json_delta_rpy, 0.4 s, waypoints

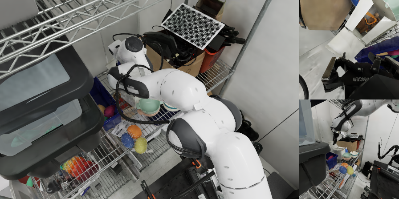R 872 -39 224, 47 4 -88, -74 56 -37, 88. Camera 181 236 1098, 44 -30 -85, -56 -83 1

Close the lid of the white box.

{"arm": {"position": {"x": 24.6, "y": 31.9, "z": 14.0}, "rotation": {"roll": -13.7, "pitch": -5.2, "yaw": 20.2}}}
